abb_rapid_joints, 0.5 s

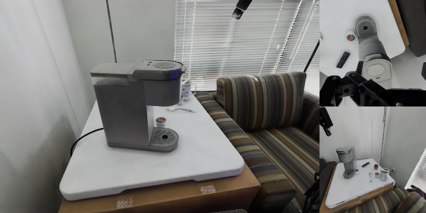R joints 12 -19 -11 -137 23 133 -41, 508 69 431, 26 34 -90, -48 86 19, 88. Camera 323 472 432, 64 -57 -51, -67 -74 -1
MoveAbsJ [12.4,-19.0,-11.2,-137.2,23.1,133.3,-40.6], vmax, fine, tool0;
g_MoveTo 88.2;

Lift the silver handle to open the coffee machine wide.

MoveAbsJ [17.5,-9.0,-17.2,-132.0,37.7,139.0,-65.2], vmax, fine, tool0;
